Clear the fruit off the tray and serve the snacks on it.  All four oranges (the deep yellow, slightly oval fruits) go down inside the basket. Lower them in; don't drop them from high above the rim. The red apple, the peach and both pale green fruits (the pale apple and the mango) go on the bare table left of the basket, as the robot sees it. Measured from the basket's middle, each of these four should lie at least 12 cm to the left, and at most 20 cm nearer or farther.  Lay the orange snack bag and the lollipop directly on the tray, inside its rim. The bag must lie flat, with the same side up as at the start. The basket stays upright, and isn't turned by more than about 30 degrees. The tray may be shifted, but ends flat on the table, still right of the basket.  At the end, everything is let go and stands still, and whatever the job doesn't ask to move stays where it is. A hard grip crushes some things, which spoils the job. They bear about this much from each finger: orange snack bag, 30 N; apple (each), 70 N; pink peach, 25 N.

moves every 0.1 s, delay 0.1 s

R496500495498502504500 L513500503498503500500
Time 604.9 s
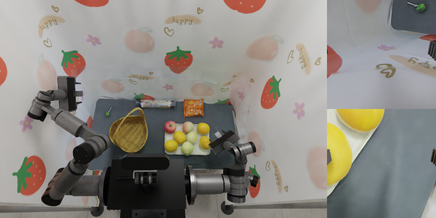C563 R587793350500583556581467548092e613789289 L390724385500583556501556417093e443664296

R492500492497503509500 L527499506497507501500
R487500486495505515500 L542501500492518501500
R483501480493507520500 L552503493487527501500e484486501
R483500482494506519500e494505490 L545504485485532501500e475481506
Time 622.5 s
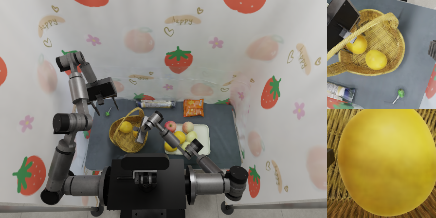C563 R461814362474594522527486595086e537772317 L430730359519593468405510471093e425664316

R510461493500499500500
R515450490
R531460485499494498505
R545473480497489497505
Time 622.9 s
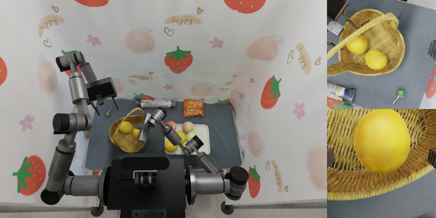C563 R469795356473594520522486597089e538769321 L430730359519593468405510471093e425664316

R553488480496488497500e520512502
R556499479497487497500e524517498
R557504478496487497500
R558503479496486496500
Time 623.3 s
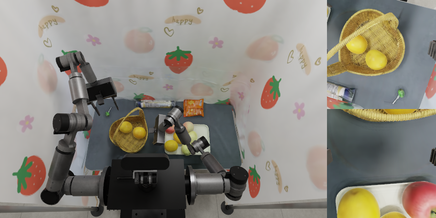C563 R493792347475596509501491600090e548773323 L430730359519593468405510471093e425664316

R554503481496488496500
R548502482496489497500
R534501488497492498500
R521501493499496499500
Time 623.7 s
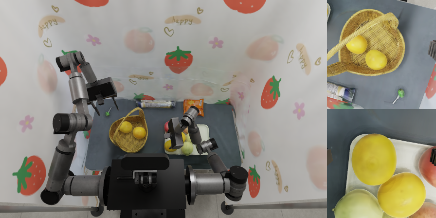C563 R513793340479598500484496599090e558777325 L430730359519593468405510471093e425664316

R510501496e513500504
R502501499e508498504
hold
hold
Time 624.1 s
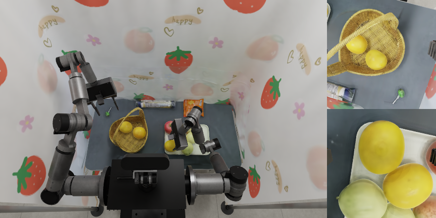C563 R516793338479598500482496598091e563778325 L430730359519593468405510471093e425664316

hold
R502510501
R503521502
R504528501
R503531501
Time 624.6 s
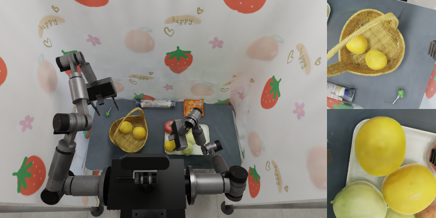C563 R516801339479598500482496598091e567781322 L430730359519593468405510471093e425664316

R501527501e521510491
R500522500e518507494
R499521500
R497521500
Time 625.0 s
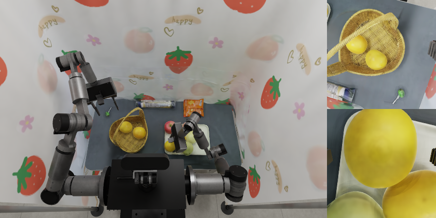C563 R516810340479598500482496598091e573785318 L430730359519593468405510471093e425664316

R497518500
R497515499
R498508499500500500460
R500502500500500500460
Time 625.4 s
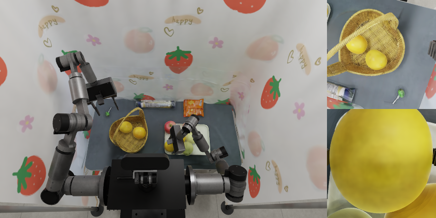C563 R515817339479598500482496598085e575788315 L430730359519593468405510471093e425664316

R500500500500500500460
R500500500500500500460
R501500500500500500460
R500500500500500500460
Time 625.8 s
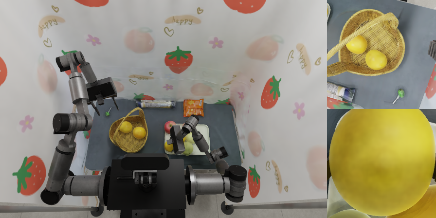C563 R515817339479598500482496598070e575788314 L430730359519593468405510471093e425664316

R500500500500500500460
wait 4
R501487500
R501475500
R501462500
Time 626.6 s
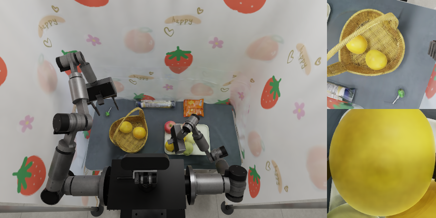C563 R516814339479598500482497598070e574786316 L430730359519593468405510471093e425664316

R502453501
R491456502503491500490
R479461502505483501490
R469477502507477502490e485476520
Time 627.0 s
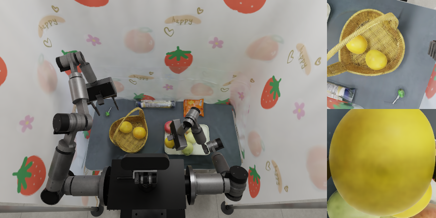C563 R512794340478598501470493595070e565776327 L430730359519593468405510471093e425664316

R462492502508472502490e489482514
R461498502509471501490
R460499502509471501490
R460499502509471502490
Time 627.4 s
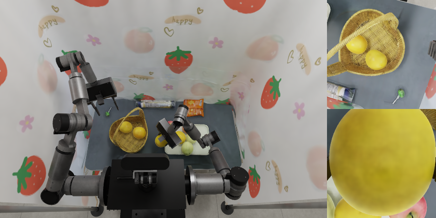C563 R498792341476597503436482575070e559769332 L430730359519593468405510471093e425664316

R460499502509472502490e479493499
R460499502508472501490e475494496
R459500501508471501490
R460500502509471502490
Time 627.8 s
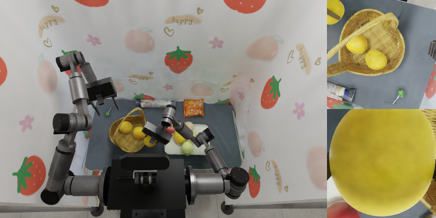C563 R480792341472596504411473537070e551765332 L430730359519593468405510471093e425664316

R461499502509472502490
R460501502508472502490e474494491
R460503501508472502490e472497487
R466516500506481501490
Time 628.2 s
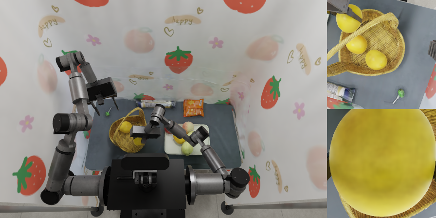C563 R463793343468595503406468490070e543761331 L430730359519593468405510471093e425664316

R472525501504487501490
R482532500502493500490
R489536500e492521479
R492530500e492520478
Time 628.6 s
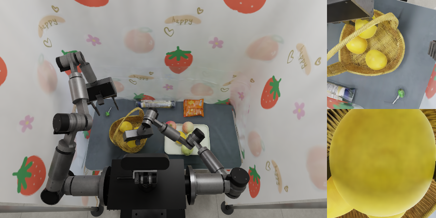C563 R452806343467594503409469472070e538763327 L430730359519593468405510471093e425664316

R493521498
R494516500
R496515500
R498508499500500500518
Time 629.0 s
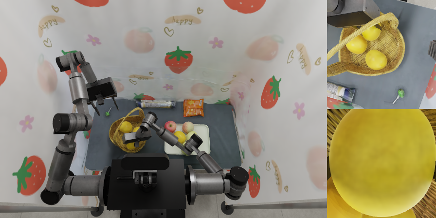C563 R450815343467594503409468473070e537768321 L430730359519593468405510471093e425664316

R499501499500500500518e497503495
R499500500500500500513e497503495
hold
hold
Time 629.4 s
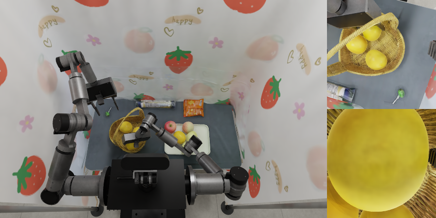C563 R449815343466594503409468472087e536769320 L430730359519593468405510471093e425664316

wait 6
R504488500
R507476499
R512461500499502501500
R518450500499504501500
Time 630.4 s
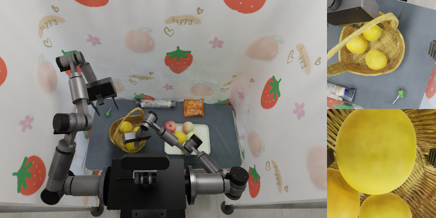C563 R451807342466594502409468473087e536768321 L430730359519593468405510471093e425664316

R531461501497516504505e507508498
R543473501495527507505e515525488
R546490501494531508500
R544500502494531508500
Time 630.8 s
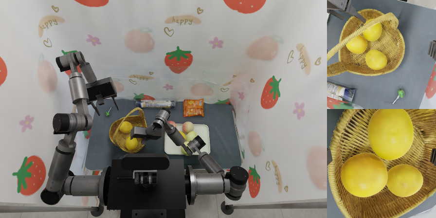C563 R466792343460591508408460503091e540771320 L430730359519593468405510471093e425664316

R544504501493531507500
R543503501493532508500
R544503501494532508500
R544503501494532508500
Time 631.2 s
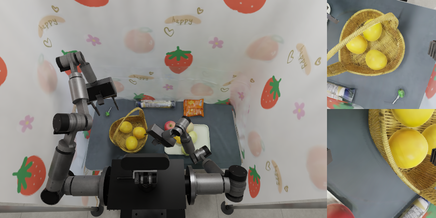C563 R485792344456588520427452549091e549783311 L430730359519593468405510471093e425664316

R543503501493532508500
R544503501493532508500
R544503501494532508500
R544503501493532507500
